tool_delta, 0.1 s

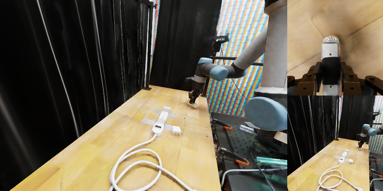R 374 368 781, -6 100 6, 81 1 59, 22. Camera 423, 2 40 92, 100 -4 0

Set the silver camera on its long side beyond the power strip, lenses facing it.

R511488503502498493478
